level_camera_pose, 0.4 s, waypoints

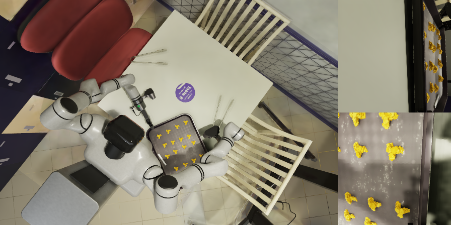R 252 1240 -178, -21 86 -47, 83 41 37, 28. L -93 1235 2, 39 50 -78, 18 -87 -46, 6. Camera 1261, 1 100 7, 100 -1 0
R563810206479586453583541537028 L477809250539550422518413454006

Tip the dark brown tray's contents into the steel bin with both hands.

R563810205478586453583541537000 L477809250539550422518413454000
